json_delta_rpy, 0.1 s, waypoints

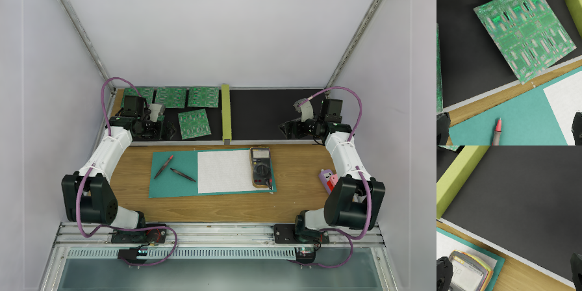R 380 -274 198, 62 43 -66, 46 -88 -14, 89. L 364 223 180, 50 -37 -79, -33 -92 22, 89. Camera -164 7 950, 51 0 -86, 0 -100 0

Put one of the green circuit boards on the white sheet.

{"left": {"position": {"x": 5.2, "y": 0.6, "z": 0.1}, "rotation": {"roll": 5.8, "pitch": -3.3, "yaw": 0.0}}}
